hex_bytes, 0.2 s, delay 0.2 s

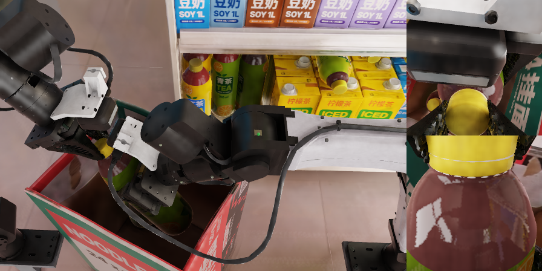R -118 521 308, -74 63 23, 27 -4 96, 80. L -158 453 317, 55 83 -11, -19 0 -98, 30. Camera 925, 0 80 60, 100 0 0

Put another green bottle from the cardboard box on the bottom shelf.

805800802800800800338800800800800800800FFF
